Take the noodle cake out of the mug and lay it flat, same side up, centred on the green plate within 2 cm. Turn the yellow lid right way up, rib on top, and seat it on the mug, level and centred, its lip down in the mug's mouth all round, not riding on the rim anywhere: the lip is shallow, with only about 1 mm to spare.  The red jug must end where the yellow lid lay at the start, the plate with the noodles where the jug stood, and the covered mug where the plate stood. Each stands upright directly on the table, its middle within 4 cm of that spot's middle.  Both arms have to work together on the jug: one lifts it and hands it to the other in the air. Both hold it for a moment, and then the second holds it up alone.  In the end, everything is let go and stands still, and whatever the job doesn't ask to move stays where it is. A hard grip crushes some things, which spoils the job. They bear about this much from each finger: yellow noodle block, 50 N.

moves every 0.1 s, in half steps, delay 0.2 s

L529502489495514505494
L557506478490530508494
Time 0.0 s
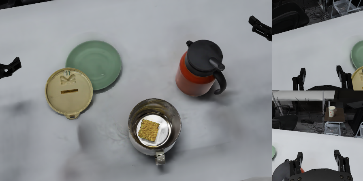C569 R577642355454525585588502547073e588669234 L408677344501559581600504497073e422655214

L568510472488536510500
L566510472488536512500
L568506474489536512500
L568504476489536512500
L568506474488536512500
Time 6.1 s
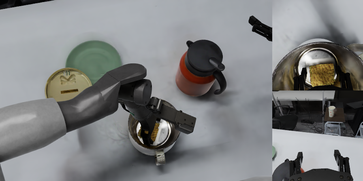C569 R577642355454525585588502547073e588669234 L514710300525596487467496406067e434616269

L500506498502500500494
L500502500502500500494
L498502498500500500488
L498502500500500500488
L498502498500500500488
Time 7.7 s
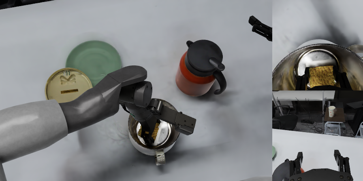C569 R577642355454525585588502547073e588669234 L514709298525596486467495406053e434615269

L503374507
L494400521504492499500
L483424537504484499500
L470464549502476500500
L464492562502472500500
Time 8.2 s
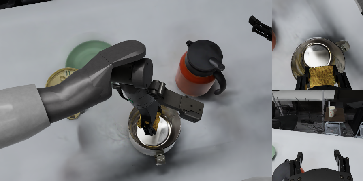C569 R577642355454525585588502547073e588669234 L512683302526596488473496404053e430604268

L467504553500476500500e493492497
L468506551500474498500e494492497
L460508560502470500500
L461508556502472502500
L465508552500474500500
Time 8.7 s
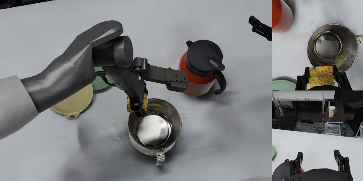C569 R577642355454525585588502547073e588669234 L503684316528596496497496400053e428602267

L464506558500472498500
L467506555500474500500
L467508555500472500500
L466508559500470498500
L468508551500474498500
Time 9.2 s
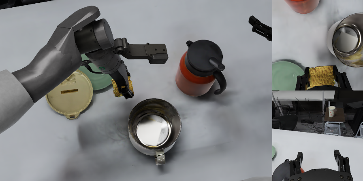C569 R577642355454525585588502547073e588669234 L494686329528596502520496402053e428605267

L468508551500472500500
L465510556500468500500
L471506545502474500500
L469508545500472500500
L464510552500466498500
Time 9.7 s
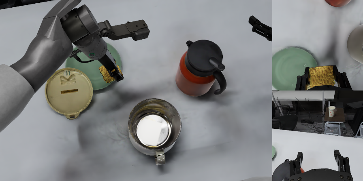C569 R577642355454525585588502547073e588669234 L485689342526596509545497411053e431609268

L472506537500476498500
L473508534500474498500
L468508541500468500500
L474506528500478500500
L481504523500480498500
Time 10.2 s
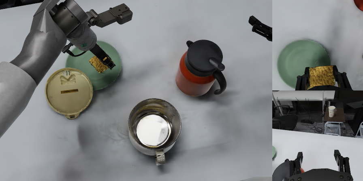C569 R577642355454525585588502547073e588669234 L475692352522596516567497426053e434612269

L477506524500474498500
L477508522500476498500
L489504514500486498500e507496505
L489502512500488500500e507492505
L483500515502486502500
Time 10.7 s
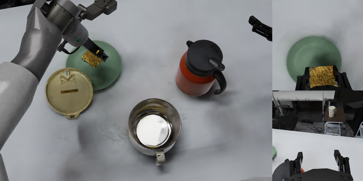C569 R577642355454525585588502547073e588669234 L471694357521596519579495439053e436615270

L488500512500486500500
L492502509500488498500
L492502511500488498500
L490502508500488498500
L493500507500490500500
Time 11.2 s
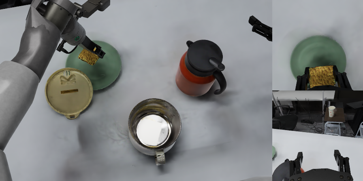C569 R577642355454525585588502547073e588669234 L467695360517596522585497448053e437616271

Le501488504
L504498503e501486504
L493496505
L497496504
L499496504
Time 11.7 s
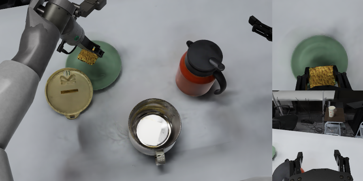C569 R577642355454525585588502547073e588669234 L466696360516596522588496452053e438615271

L502496502
L502496502
hold
hold
hold
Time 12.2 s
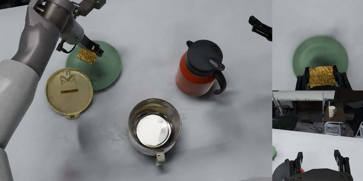C569 R577642355454525585588502547073e588669234 L466695360516596523588497452053e439616271

L502528500
L504550501
L501554494
L501544494
L501538496
L501534496
L499520496
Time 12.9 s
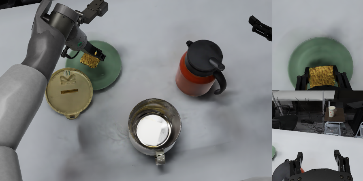C569 R577642355454525585588502547073e588669234 L467705361517596523588497452053e442619272

L498518498
L498518498
L499520496
L498518498e507498503
L498514498e506494503
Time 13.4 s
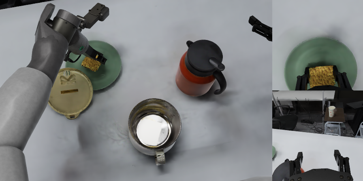C569 R577642355454525585588502547073e588669234 L467710361516596523588497452053e444621272

L492510500
L496510501
L500508500500500500514
L501506496500502500510
L498504498500502500506
